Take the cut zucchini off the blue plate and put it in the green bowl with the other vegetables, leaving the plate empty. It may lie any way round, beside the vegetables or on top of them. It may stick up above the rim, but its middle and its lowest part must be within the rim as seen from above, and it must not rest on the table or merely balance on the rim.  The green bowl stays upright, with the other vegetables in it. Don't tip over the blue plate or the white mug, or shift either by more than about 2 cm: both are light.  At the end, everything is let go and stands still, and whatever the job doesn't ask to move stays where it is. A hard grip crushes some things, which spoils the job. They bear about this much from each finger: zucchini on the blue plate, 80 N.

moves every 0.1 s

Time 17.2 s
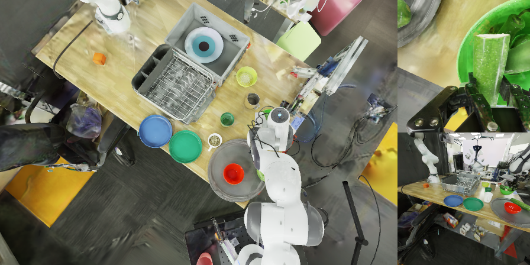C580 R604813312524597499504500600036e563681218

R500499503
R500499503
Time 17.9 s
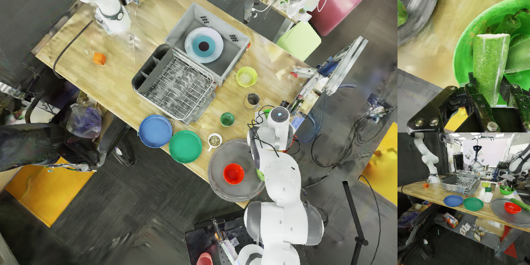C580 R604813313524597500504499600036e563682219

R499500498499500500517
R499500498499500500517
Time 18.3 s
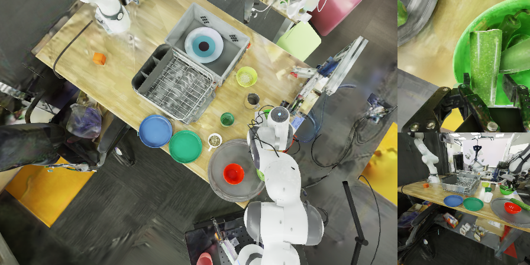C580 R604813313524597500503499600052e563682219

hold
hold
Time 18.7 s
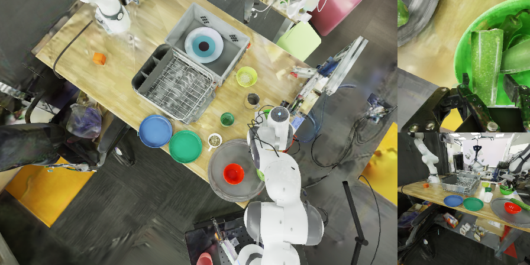C580 R604813312524597499503500600053e563682219

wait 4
R500493500
R500486500
R500470500500500500535
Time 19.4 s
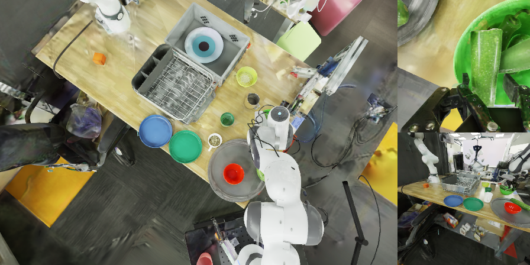C580 R604812313524597499503500600054e563681218

R500456499500500500535
R501444498500500500532
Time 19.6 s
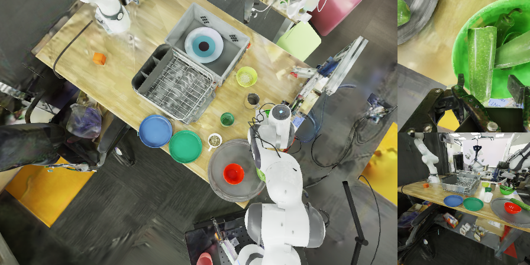C580 R603807314523597499504500600069e563679217

R501438496500500499524
R501439494500500499515
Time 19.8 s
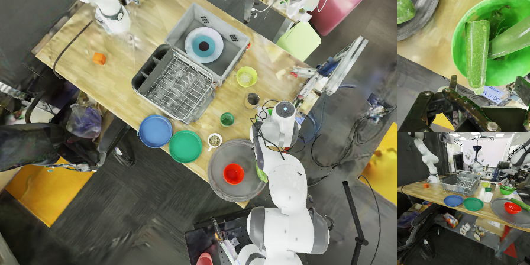C580 R604799314522597499504500600085e564675214

R501442493499500498507
R501456492
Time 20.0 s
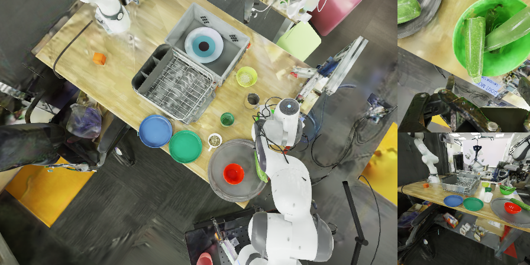C580 R603790314521598499504500600088e564672211

R502468492499499497500
R503481493499499497500
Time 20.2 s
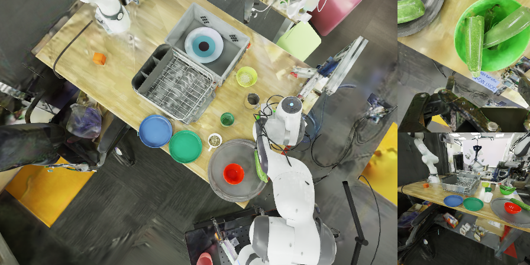C580 R603786314521598499504500600088e564670210

R504490493499499496500
R505495493499499496500
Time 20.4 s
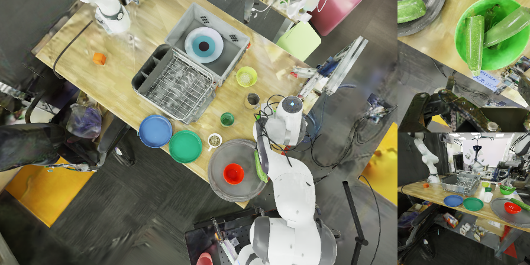C580 R603785314521598499504500600088e564669209

R504496494500499496500
R504496494500500496500
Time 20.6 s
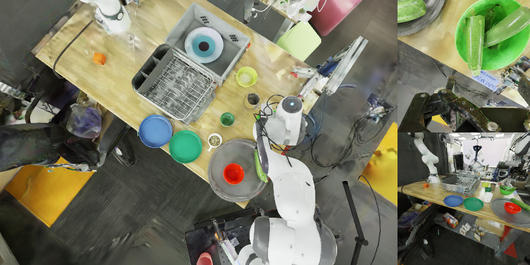C580 R603785314522598499504500600088e564669209

R504496494500500496500
R503496494
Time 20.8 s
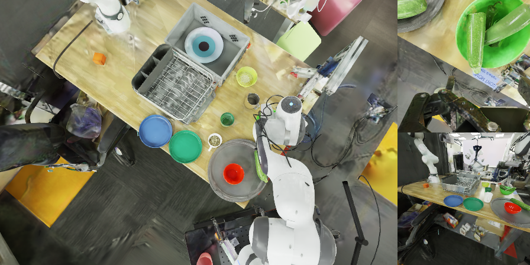C580 R603785314523597499503501600088e564669209

R501497495
R500497496
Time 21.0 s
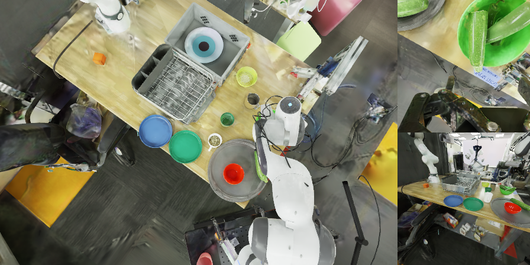C580 R604784313525597498503501600088e563669209

R500498498
hold
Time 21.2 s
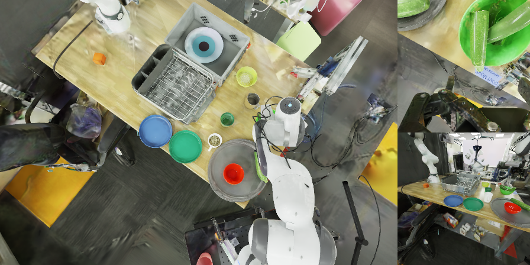C580 R604784312525597498504501600088e563668208

hold
R500501502
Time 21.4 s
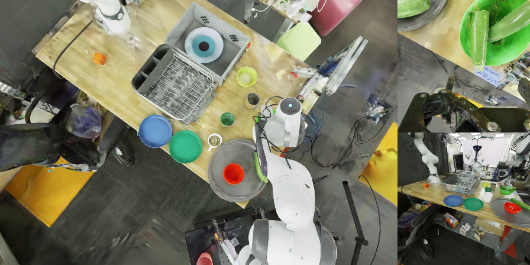C580 R604784312525597498504501600088e563668208

R500501503
R500501502
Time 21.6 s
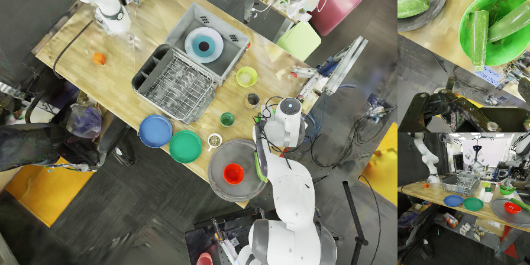C580 R604784312525597499504500600088e563668208

R500501502
hold
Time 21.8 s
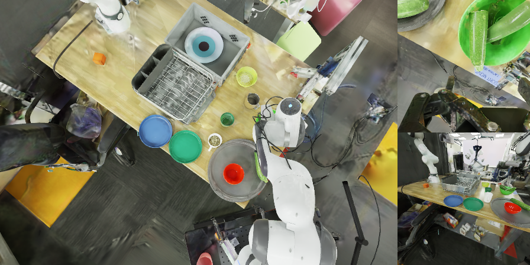C580 R604784312525597499504500600088e563668208

hold
hold
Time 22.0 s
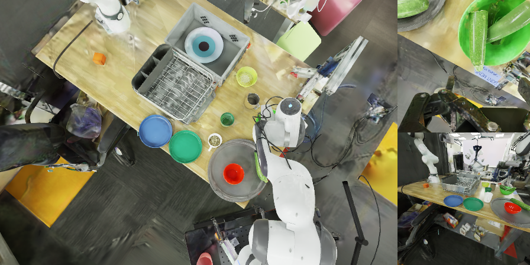C580 R604784312525597499504500600088e563668208

hold
hold
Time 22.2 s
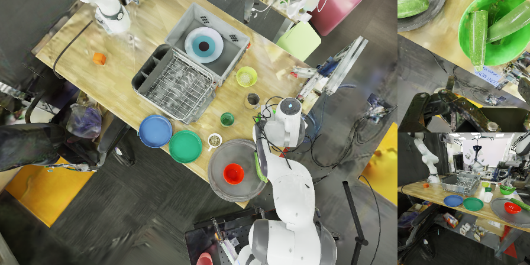C580 R604784312525597499504500600088e563668208

hold
hold
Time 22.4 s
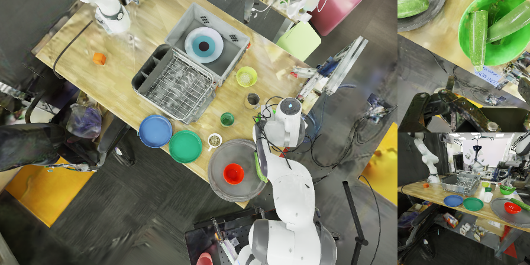C580 R604784312525597499504500600088e563668208

hold
hold
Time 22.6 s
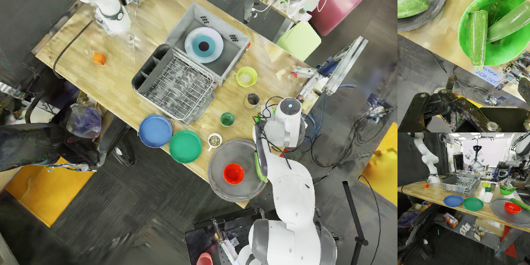C580 R604784312525597499504500600088e563668208

hold
hold
